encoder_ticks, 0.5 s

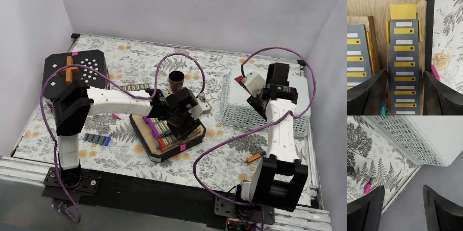R joints -3 69 65 -52 4 -54, 295 -357 201, 56 -10 -82, 62 -61 50, 43. L joints -60 105 78 -33 -4 -6, 224 -60 87, 32 -40 -86, -79 -61 0, 40. Camera -328 -114 988, 56 9 -82, 17 -98 1
2017,2834,2790,1462,2088,1436,43,1364,3247,2933,1676,1997,1978,40

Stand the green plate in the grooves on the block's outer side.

2017,2834,2790,1461,2088,1436,44,1363,3231,3011,1583,2000,1982,40
